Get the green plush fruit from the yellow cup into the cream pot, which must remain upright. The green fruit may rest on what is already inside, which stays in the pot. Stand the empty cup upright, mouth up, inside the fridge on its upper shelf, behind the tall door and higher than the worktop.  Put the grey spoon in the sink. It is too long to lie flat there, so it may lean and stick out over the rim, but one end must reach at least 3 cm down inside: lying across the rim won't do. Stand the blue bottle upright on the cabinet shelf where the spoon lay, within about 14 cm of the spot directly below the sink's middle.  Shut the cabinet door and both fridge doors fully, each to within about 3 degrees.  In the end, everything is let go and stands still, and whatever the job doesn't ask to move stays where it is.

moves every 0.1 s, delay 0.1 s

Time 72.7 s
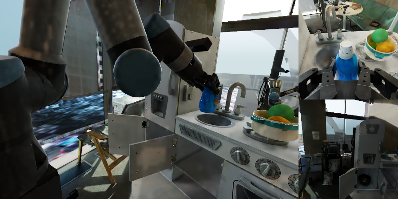C514 R558525371572559536547497412038

R477601474494500513490
R469595475495500513490
R464586478496500512490
R460574481497500511490
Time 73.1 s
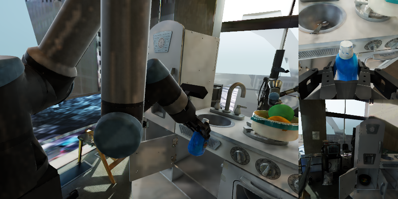C514 R550560362562572532547498412038

R461562484497500510490
R464549487498500509490
R471536491498499507490
R481521495499500504490
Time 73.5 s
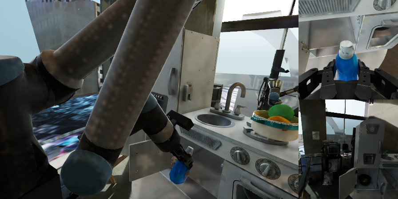C514 R537581356553580529547501412038

R491509498
R498502499
hold
hold
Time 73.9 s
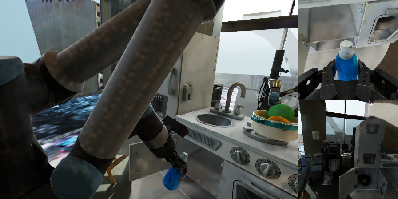C514 R533585355551581529547502412038

hold
R506503503501499499490
R521510512502498496490
R541518526504497491490
R556525541505495486490
R562529555508494484490
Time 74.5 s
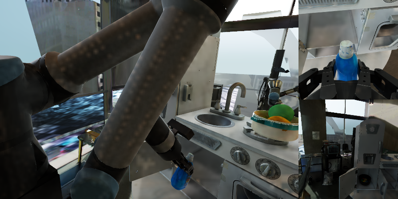C514 R543589361556576532549501413038

R559530566509493483490
R551528571511493484490
R538523568510492485490
R525517557509493489490
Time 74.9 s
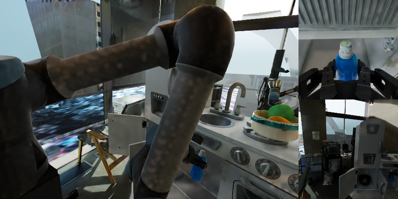C514 R563599384567559545556499417038

R513511538506495493490
R505506518503498497490
R501503505
hold
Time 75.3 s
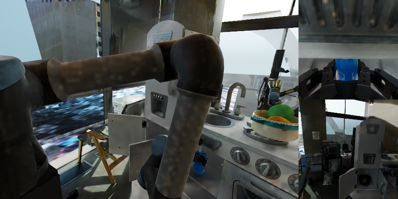C514 R569602396569550553561500421038

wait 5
R500502500
R500503500
R500503500
hold
R500502500
